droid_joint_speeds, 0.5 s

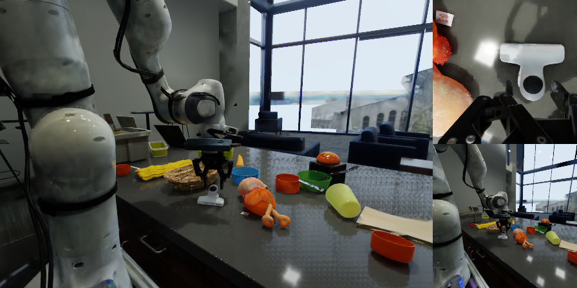R joints -14 -10 20 -157 6 148 -27, 395 33 48, 1 -1 -100, -45 89 -1, 52. Camera -112 -431 337, 73 65 -20, 66 -75 -2

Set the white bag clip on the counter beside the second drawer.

[0.04, -0.35, -0.06, 0.13, 0.06, -0.47, -0.06, 0.00]
